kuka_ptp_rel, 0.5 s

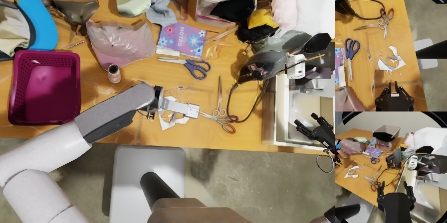R joints -25 41 57 -118 12 56 71, 361 -428 258, 74 31 -60, 38 -93 -1, 70. L joints -58 45 71 -107 5 48 -75, 380 96 89, 4 -22 -97, -99 13 -7, 13. Camera 262 210 862, 14 -21 -97, 6 -97 22

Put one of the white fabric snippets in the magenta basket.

L: PTP_REL {A1 -9.56, A2 -5.56, A3 16.69, A4 3.40, A5 7.05, A6 -11.27, A7 5.56}
L: GRIP(12.0)
